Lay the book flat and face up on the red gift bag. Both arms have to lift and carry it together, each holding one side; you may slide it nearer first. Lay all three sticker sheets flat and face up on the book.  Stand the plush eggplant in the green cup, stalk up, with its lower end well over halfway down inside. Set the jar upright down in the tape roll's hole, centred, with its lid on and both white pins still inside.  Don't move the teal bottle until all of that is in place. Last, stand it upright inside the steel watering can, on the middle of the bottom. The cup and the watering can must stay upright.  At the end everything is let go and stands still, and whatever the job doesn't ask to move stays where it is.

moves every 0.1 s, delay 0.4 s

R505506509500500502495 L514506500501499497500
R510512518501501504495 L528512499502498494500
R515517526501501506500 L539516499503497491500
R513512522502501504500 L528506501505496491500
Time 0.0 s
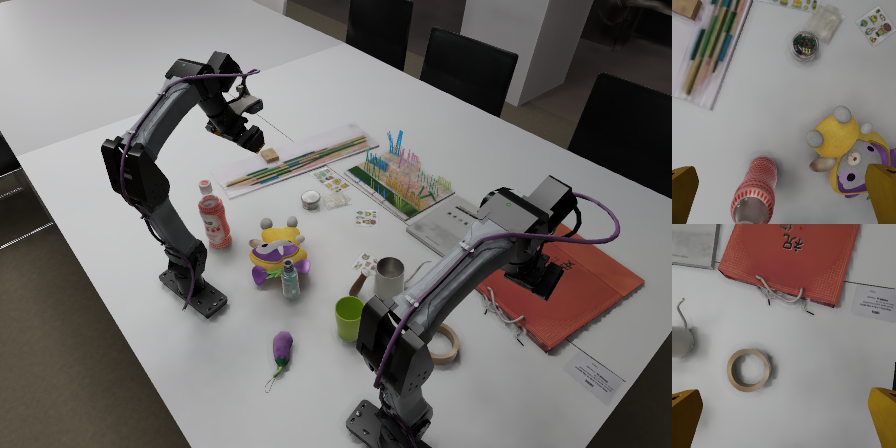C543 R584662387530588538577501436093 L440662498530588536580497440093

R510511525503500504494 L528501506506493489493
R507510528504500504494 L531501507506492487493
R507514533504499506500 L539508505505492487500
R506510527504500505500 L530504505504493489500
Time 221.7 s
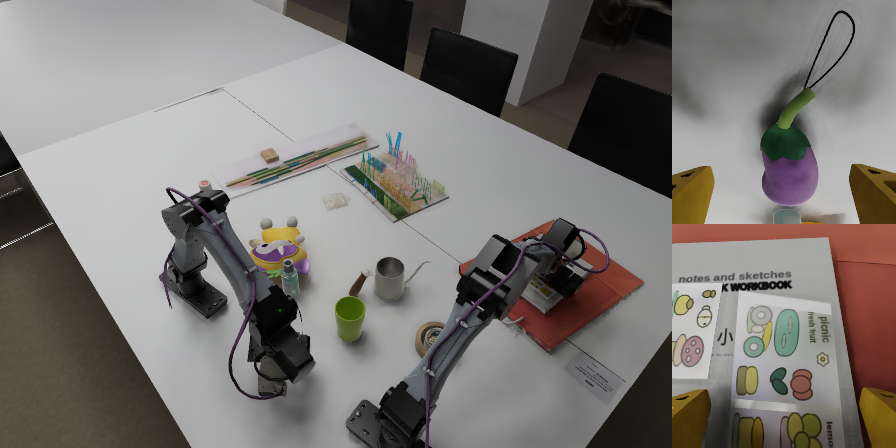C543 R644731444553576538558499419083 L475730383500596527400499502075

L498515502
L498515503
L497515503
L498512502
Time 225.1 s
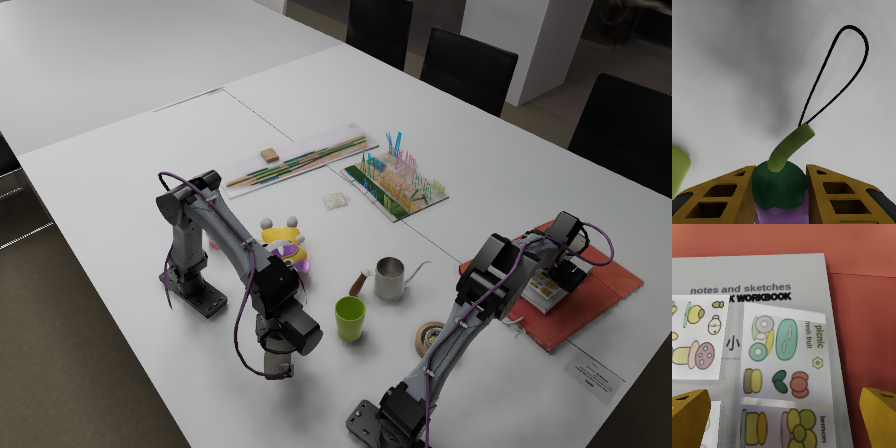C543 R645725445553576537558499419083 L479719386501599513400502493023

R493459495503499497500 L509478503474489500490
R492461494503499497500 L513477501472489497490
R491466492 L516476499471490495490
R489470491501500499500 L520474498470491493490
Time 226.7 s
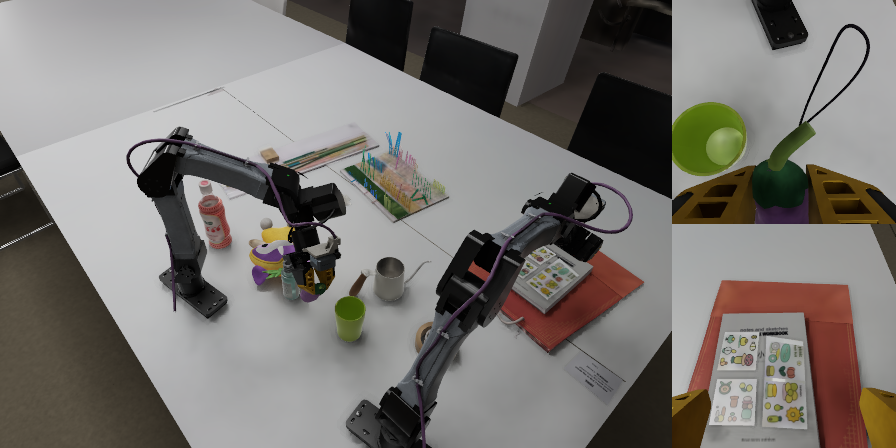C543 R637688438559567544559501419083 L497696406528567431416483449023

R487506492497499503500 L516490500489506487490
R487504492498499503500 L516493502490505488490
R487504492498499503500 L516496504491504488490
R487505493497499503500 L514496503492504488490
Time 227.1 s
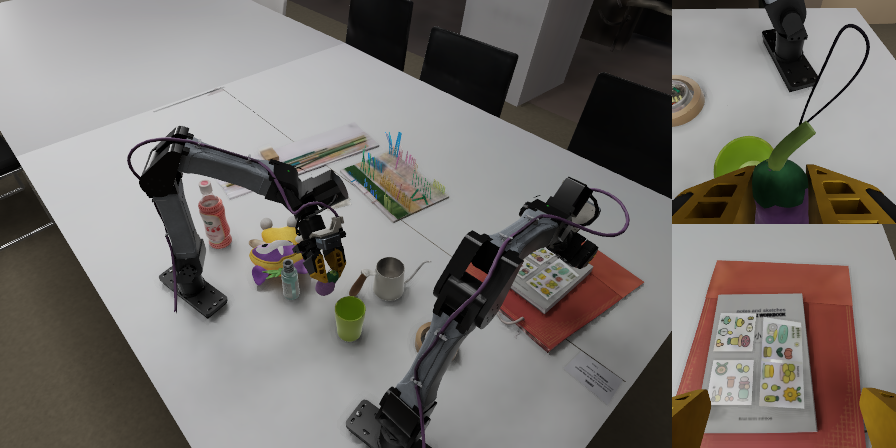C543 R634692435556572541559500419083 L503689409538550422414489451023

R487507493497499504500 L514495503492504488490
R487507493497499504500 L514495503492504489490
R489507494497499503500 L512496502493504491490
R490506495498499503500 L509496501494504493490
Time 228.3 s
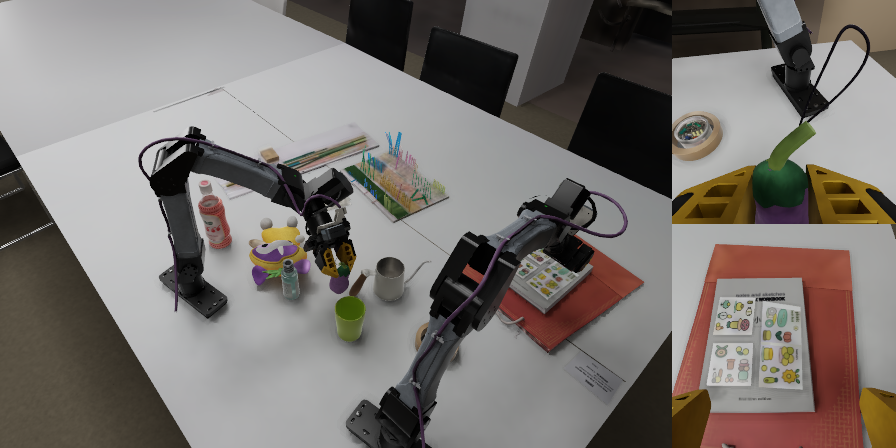C543 R630692431553575539560500420083 L509687411541534415411496455023

hold
hold
hold
L508503488
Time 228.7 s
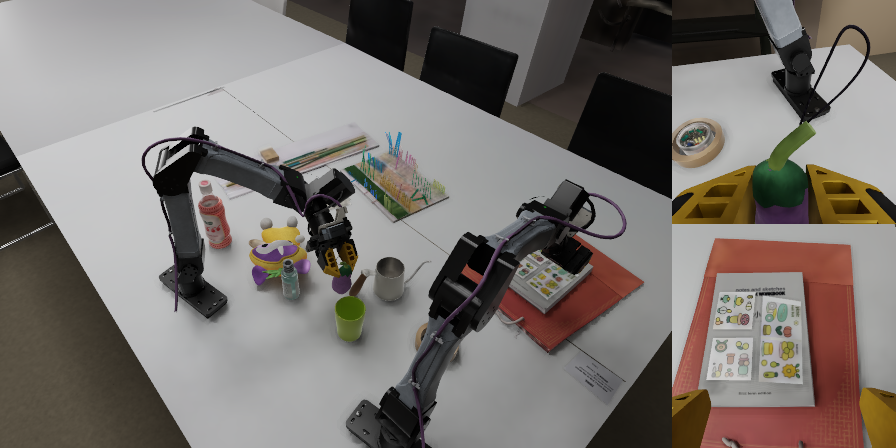C543 R629693431552576539560500420083 L510687411541531414410498456023

L515505475
L515508478
L511510485
L508519497500496502490
L506528501501496502490
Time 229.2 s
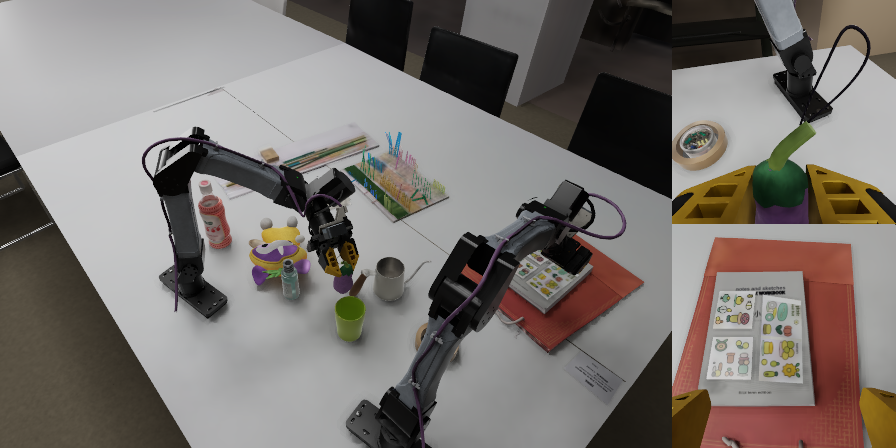C543 R629693431552576539560500420083 L511687410541531414410499457023

L505537501501497503490
L506535501501497502490
L506524501501497500490
L507518501502497499490
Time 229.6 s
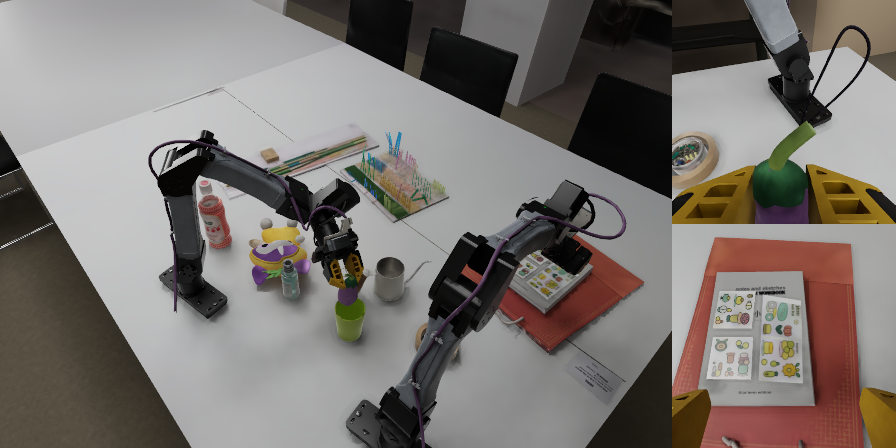C543 R629693431552576539560500420083 L513689405539530413409500459023

L507514501502497499490
L506515500501497500490
L504516500501497501490
L504514500501497501490
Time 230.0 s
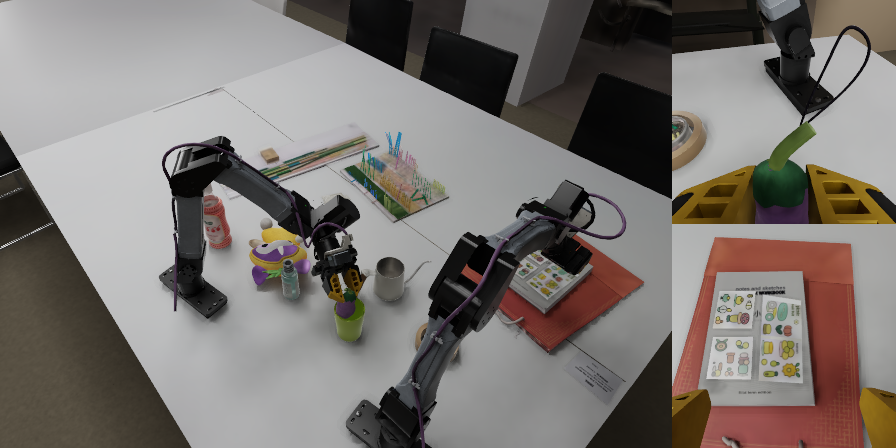C543 R629693431552576539560500420083 L513701405538531413409496459023

L505510500501497501490
L505509501501497501490
L504510500501497502490
L503512500501497502490
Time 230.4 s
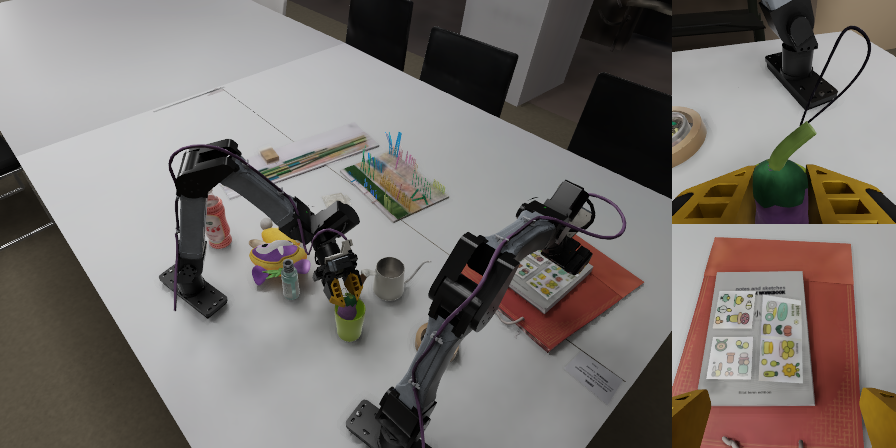C543 R629693431552576539560500420083 L513705405539530413409498459023

L503511500501497503490
L503508500501497503490
L503505500501497502490
L503504500501497502490
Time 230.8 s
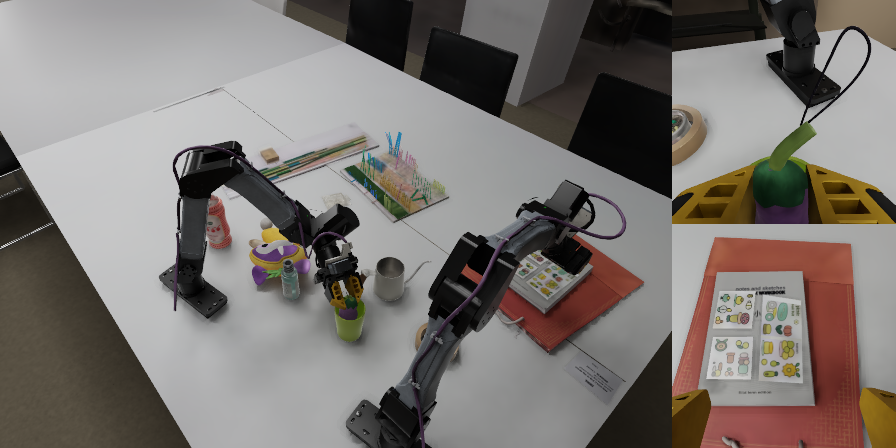C543 R629693431552576539560500420083 L514707405539529413409499459023

L503504500501497503490
L503504500501497503490
L502504501501497503490
L502503501501498502490
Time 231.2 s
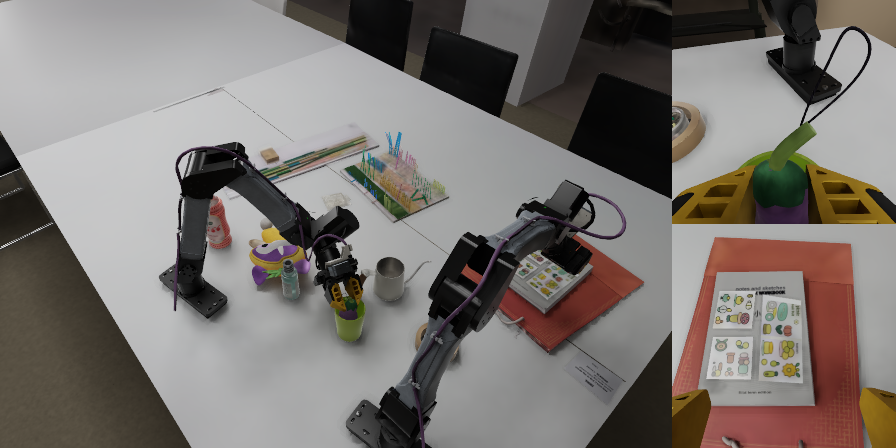C543 R629693431552576539560500420083 L514709405539529413409500459023

L501502501
hold
hold
L500500499500500500530
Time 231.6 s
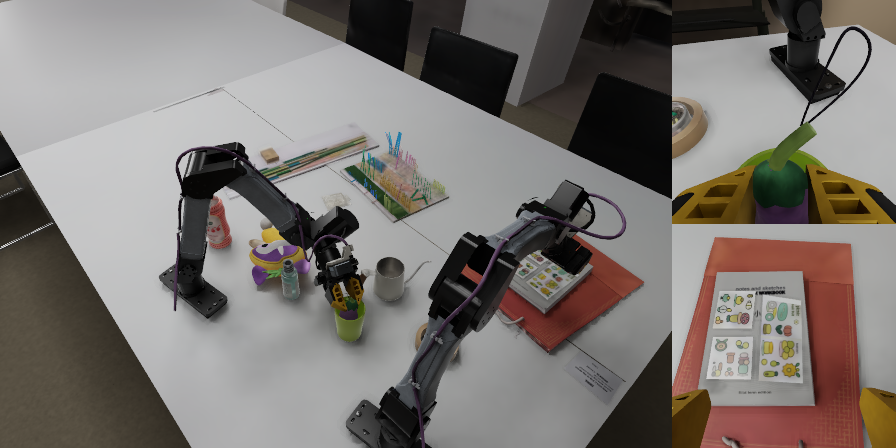C543 R629693431552576539560500420083 L514709405541530414410498457023

L499500499500500500530
L499500499500500500520
hold
hold
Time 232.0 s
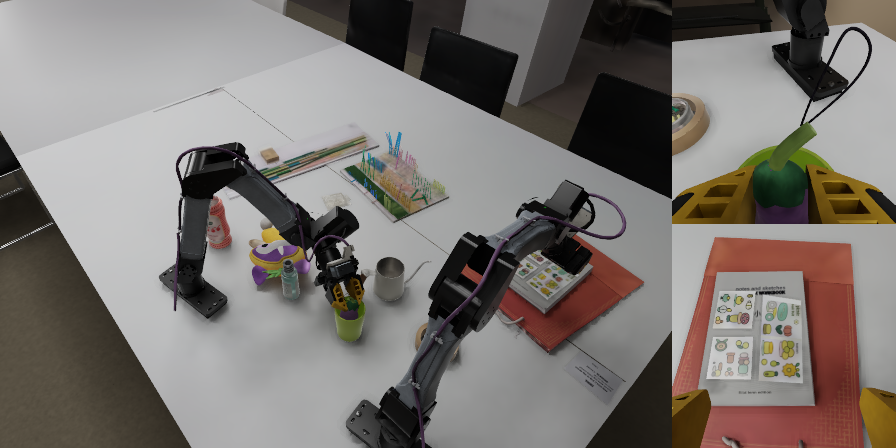C543 R629693431552576539560500420083 L515710406541531415410498456028

hold
hold
hold
hold
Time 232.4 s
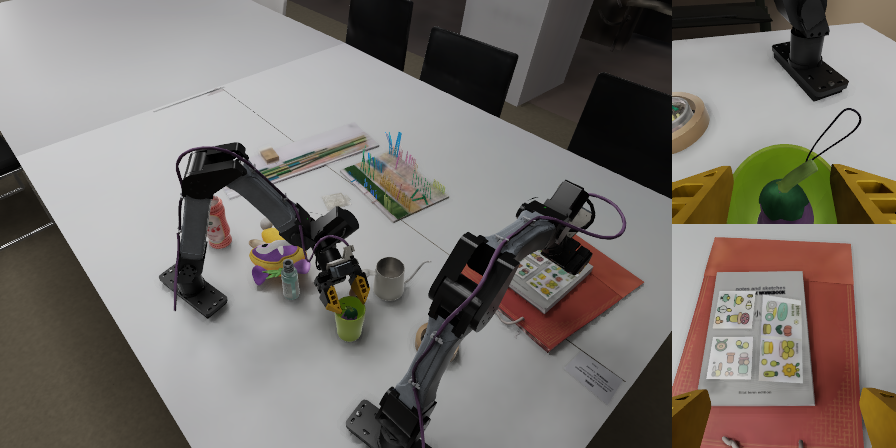C543 R629693431552576539560500420083 L514710406542531415410497456052

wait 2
L497488507
L494476513
L490465519
L489454522501500498500
L486449521504499495500
L480452518506498495500
L473457518509496496505
L471462520512494497505
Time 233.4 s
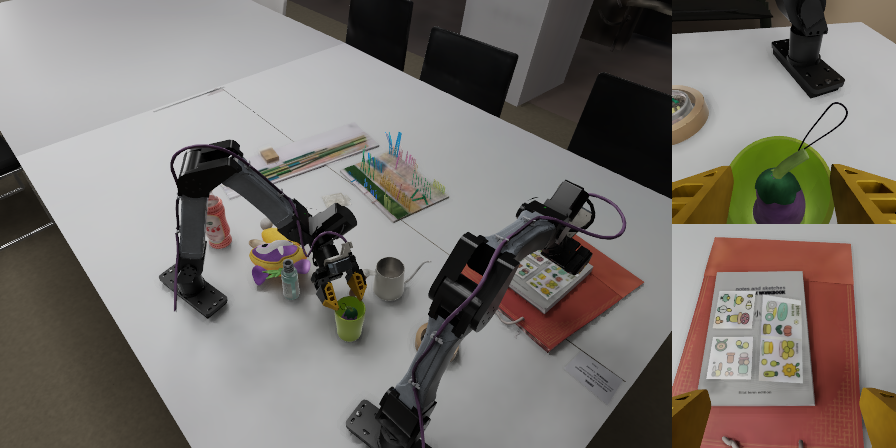C543 R629693431552576539560500420083 L513708409542533416411495454052

L466476526515491502507
L461489529516490507505
L470499523513492508500
L468507523513493511500
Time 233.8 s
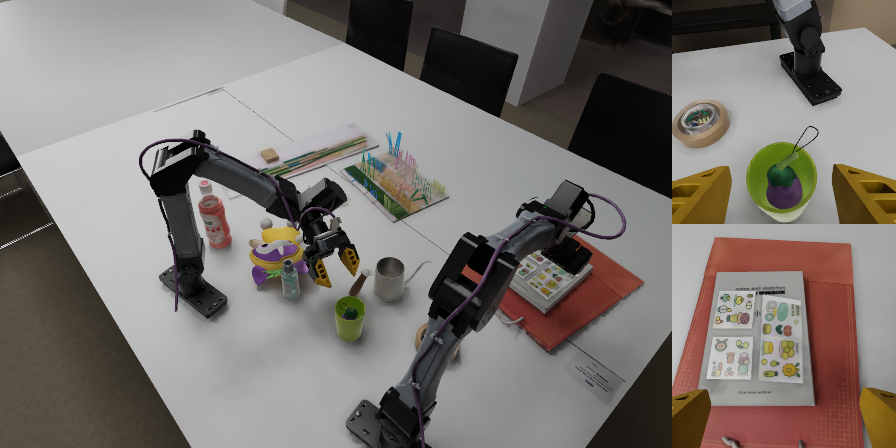C543 R629693431552576539560500420083 L508693414547535419413503451055

L464512524514493514500
L469508521512494511500
L465505522513495512508
L461506523515496513508
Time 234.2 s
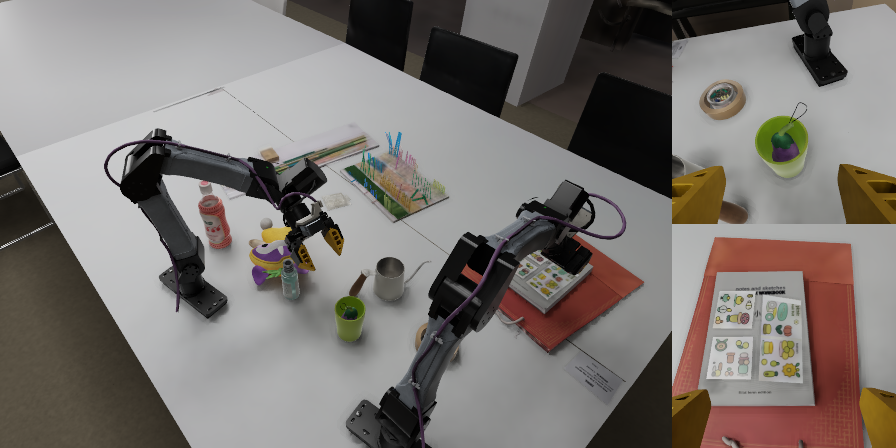C543 R629693431552576539560500420083 L499688421554546429418508443061

L467504521512496511505
L467503520512498512500
L469502519511499512500
L470502519511499513500
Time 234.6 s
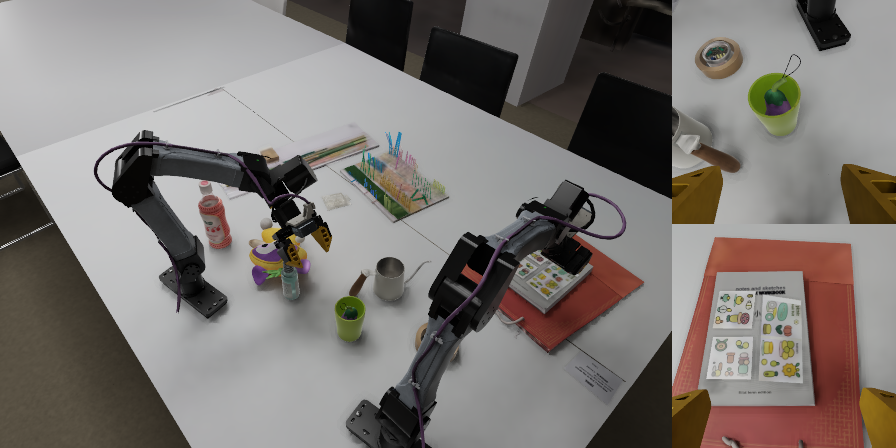C543 R629693431552576539560500420083 L491693427552560439422505438067

L476499513508500509500
L477496511507501508500
L479494510506501507500
L480492511506500506500
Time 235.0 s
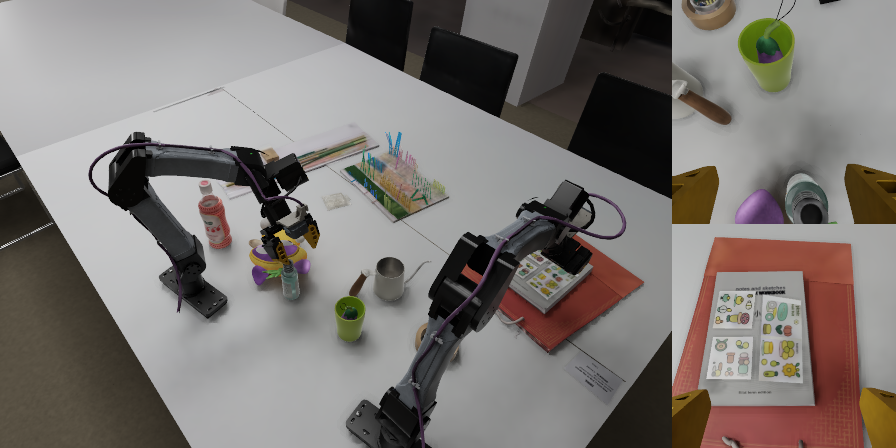C543 R629693431552576539560500420083 L483697433546572449424502435069

L481492509505501505500
L482492508504501505500
L483491507504501504500
L484490506504501504500
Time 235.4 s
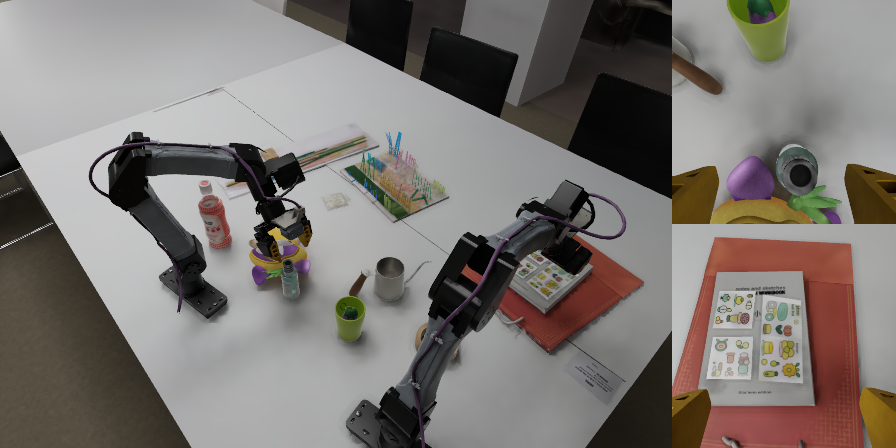C543 R629693431552576539560500420083 L479699436541579453425500434069

L484491506504501504500
L486490505503501503500
L488489503502502502500
L490488501
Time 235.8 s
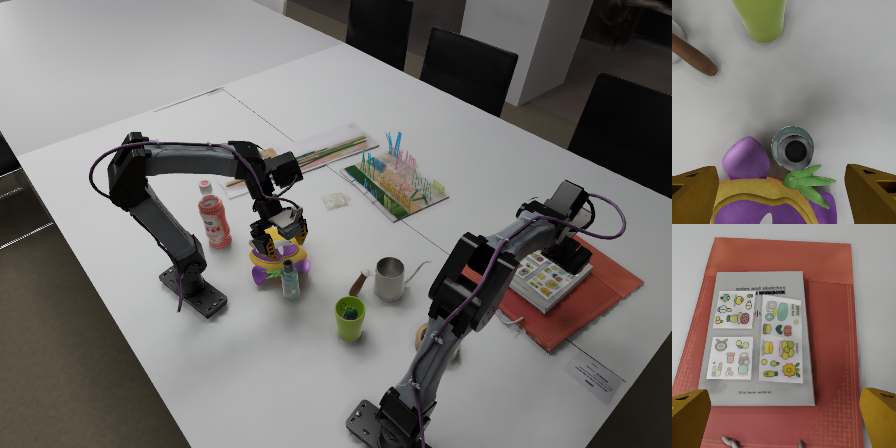C543 R629693431552576539560500420083 L476700439536583457426498433069

L491488501
L492489501
L492489501
L493491499
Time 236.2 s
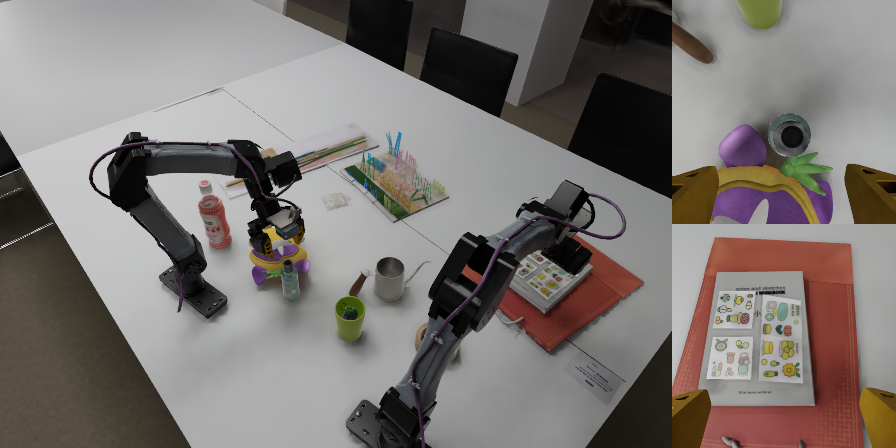C543 R629693431552576539560500420083 L474700440534585459426497433069

L493494498
L495498498
L497500499
hold
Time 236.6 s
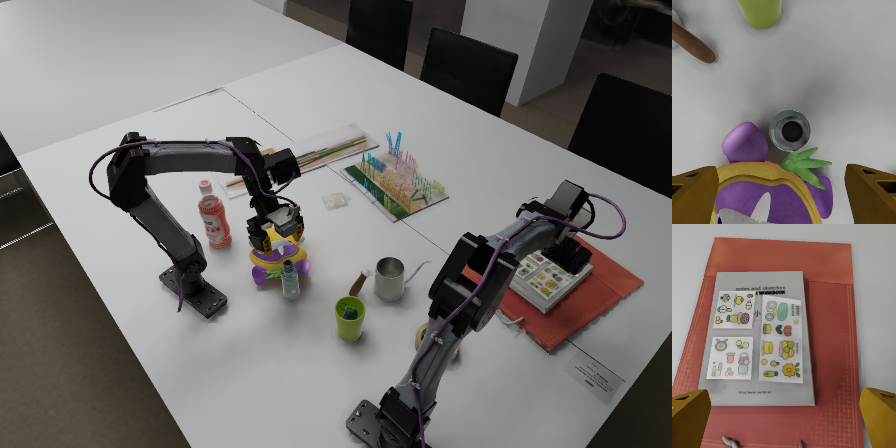C543 R629693431552576539560500420083 L473698441534585459425498434069

hold
hold
hold
L507509495
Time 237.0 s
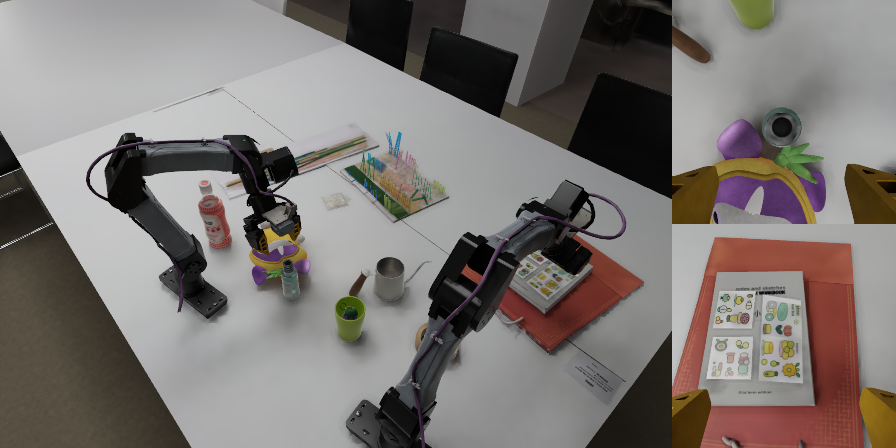C543 R629693431552576539560500420083 L472697440533585459424497434069

L510517491
L513522489
L513525488
L514523491500497500500
L514521494500496500500
L511521497500496500500
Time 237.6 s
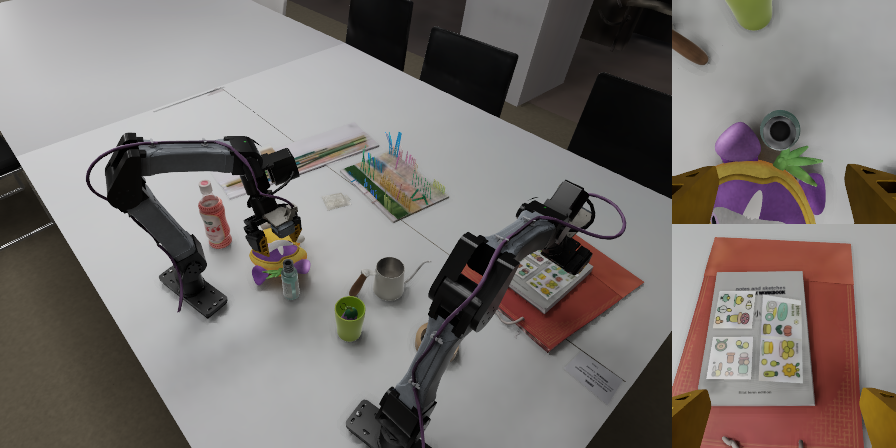C543 R629693431552576539560500420083 L472698439532585459424497435069

L508521498499497501500
L506520499
L505520498
L504520498
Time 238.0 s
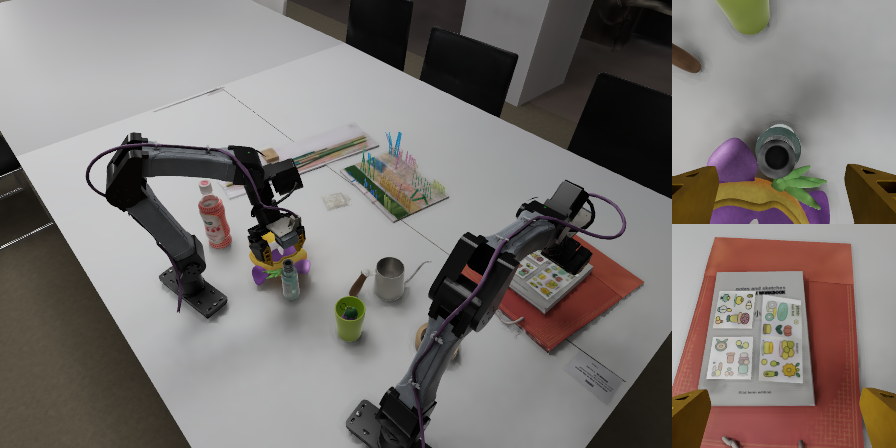C543 R629693431552576539560500420083 L474703436532585459424498436069

L503519498
L504515498
L503513498
L503512498
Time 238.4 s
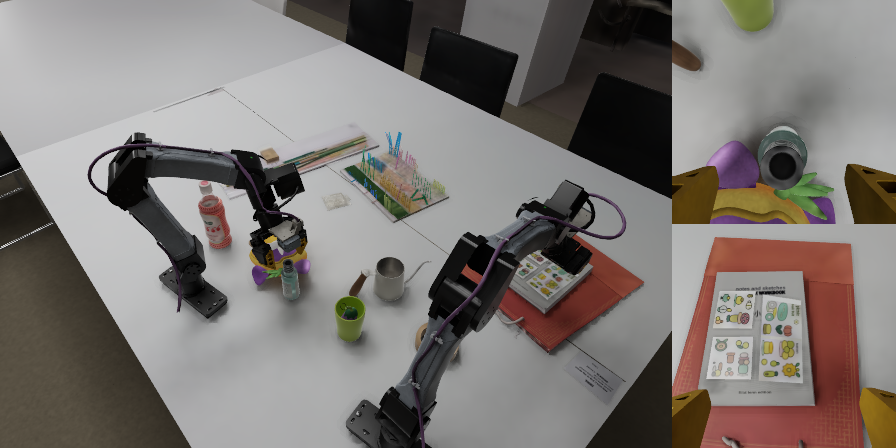C543 R629693431552576539560500420083 L475705436533585459424498435069

L502512497
L502512497
L502510498
L502505499
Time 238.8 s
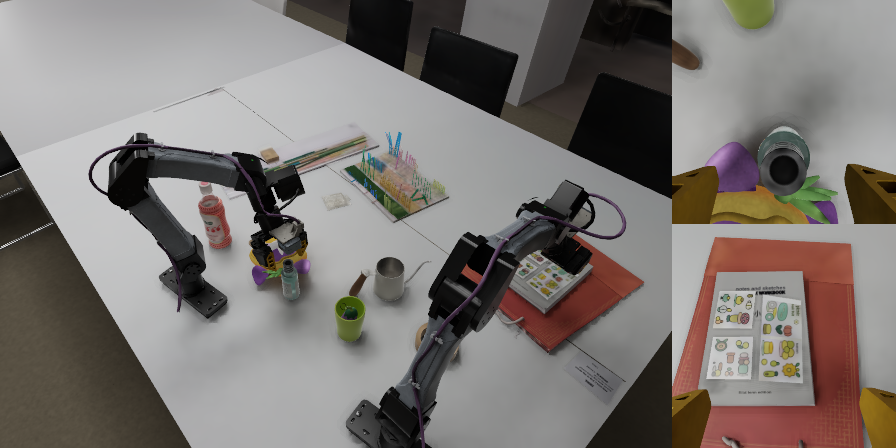C543 R629693431552576539560500420083 L476707436533585459424499435069

L502501500
hold
hold
L499500499500500500460
